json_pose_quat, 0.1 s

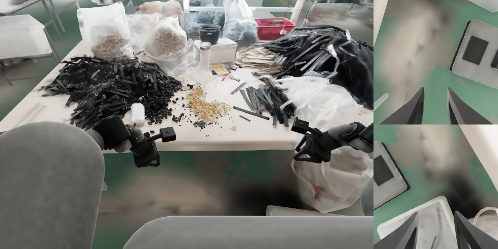R 442 -334 158, 21 35 -91, 87 -50 1, 40. L 412 162 157, 12 -33 -94, -94 -35 1, 26. Base. Camera 63 61 690, 70 0 -72, 0 -100 1
{"right": {"position": [0.442, -0.334, 0.158], "rotation": [0.102, -0.846, -0.491, -0.182], "gripper": 0.040}, "left": {"position": [0.412, 0.162, 0.157], "rotation": [0.103, 0.808, -0.563, 0.143], "gripper": 0.026}, "base": [0.000, 0.000, 0.000]}

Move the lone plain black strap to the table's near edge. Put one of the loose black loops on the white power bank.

{"left": {"position": [0.412, 0.162, 0.156]}, "base": [0.010, 0.000, 0.000]}
